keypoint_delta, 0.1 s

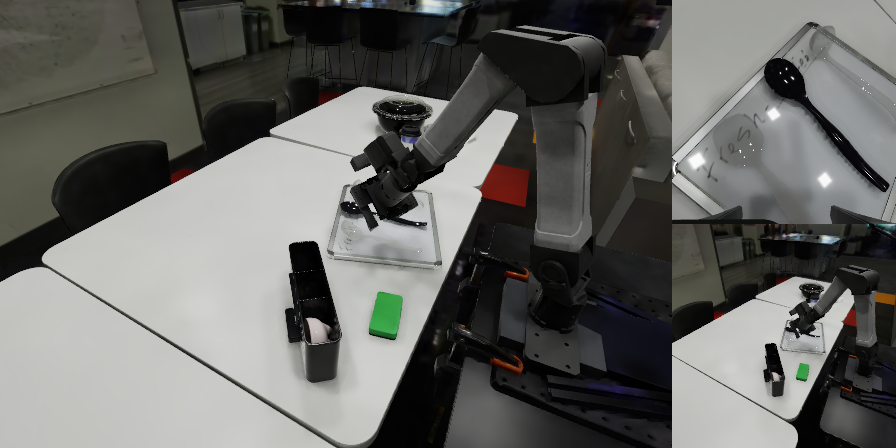R 120 495 700, -17 74 65, 87 -20 45, 74. Camera 591, 0 58 81, 100 -1 0

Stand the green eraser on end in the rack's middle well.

R489506455510486530526499494
